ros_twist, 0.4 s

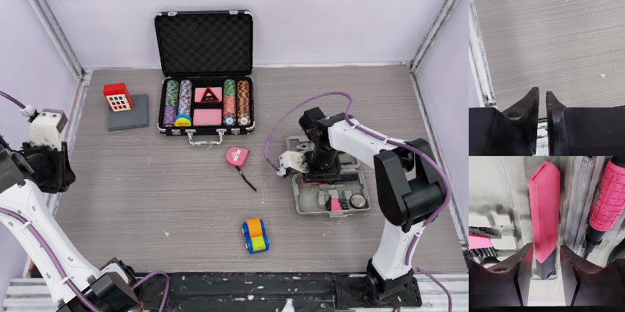R 305 -222 35, -1 -2 -100, 100 6 -1, 28. L 201 391 274, 65 -11 -75, -16 -99 0, 10. Camera -156 19 971, 49 2 -87, 0 -100 -2

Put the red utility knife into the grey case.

right_twist: {linear: {x: -0.002, y: 0.002, z: 0.042}, angular: {x: 0.03, y: 0.02, z: 0.00}}
right_gripper: {position: 0.028}
left_twist: {linear: {x: 0.000, y: 0.000, z: 0.000}, angular: {x: 0.01, y: 0.00, z: 0.00}}
left_gripper: {position: 0.010}
